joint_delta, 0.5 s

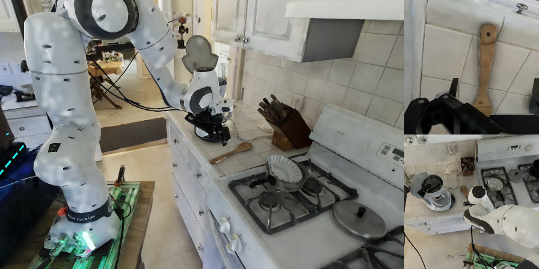R joints 10 5 30 -141 -10 160 12, 417 358 108, 21 16 -96, -61 79 0, 87. Camera 319 -494 611, 3 88 -48, 100 -2 2

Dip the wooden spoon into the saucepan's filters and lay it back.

R500500501503498498502501
